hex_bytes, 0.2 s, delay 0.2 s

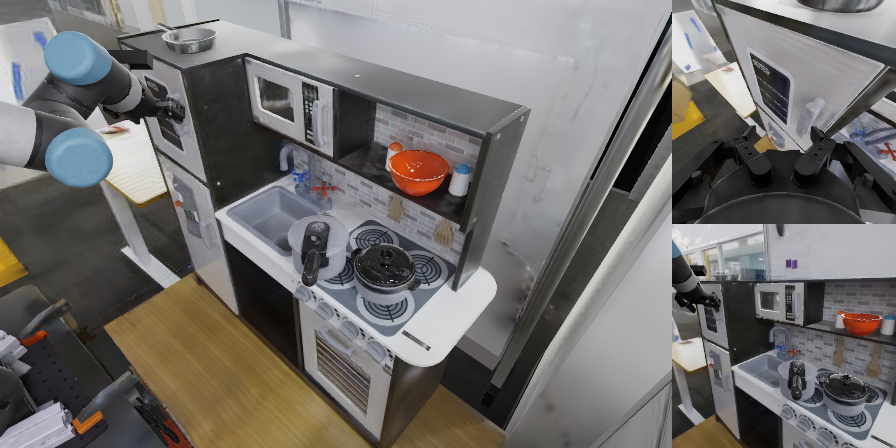R -390 370 810, -2 67 74, 100 0 3, 85. Camera 628, 0 64 77, 100 0 0

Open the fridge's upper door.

7D87867D67BC81384D004
